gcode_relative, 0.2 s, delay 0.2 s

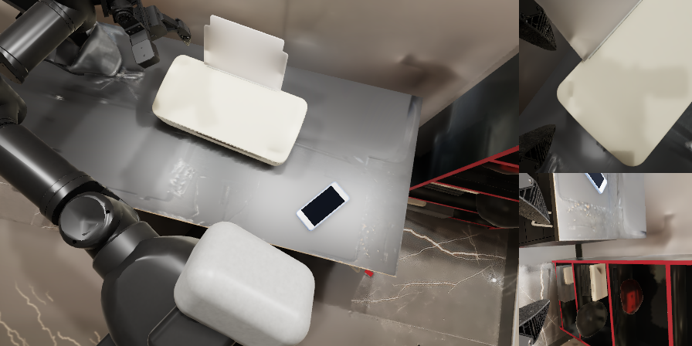R 273 -443 208, 75 31 -59, 39 -92 2, 92. L 367 557 202, 20 -12 -97, -85 46 -23, 92. Camera 149 13 1102, 15 15 -98, 70 -72 0

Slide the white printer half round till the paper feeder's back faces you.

T2 G91 G1 X8.9 Y15.8 Z-31.6 A1.1 B4.7 C4.6 S92.0
